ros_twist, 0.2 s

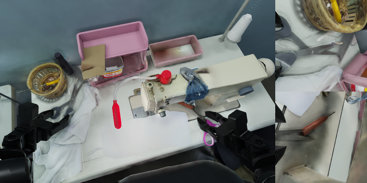R 263 -299 23, 72 24 -65, 32 -95 0, 40. L 429 290 23, 59 -35 -72, -51 -86 0, 66. Camera 151 20 726, 39 -10 -91, -25 -97 0

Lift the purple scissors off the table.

right_twist: {linear: {x: 0.002, y: 0.000, z: -0.007}, angular: {x: 0.00, y: 0.00, z: 0.00}}
right_gripper: {position: 0.038}
left_twist: {linear: {x: 0.001, y: -0.003, z: -0.005}, angular: {x: 0.00, y: -0.01, z: 0.00}}
left_gripper: {position: 0.065}
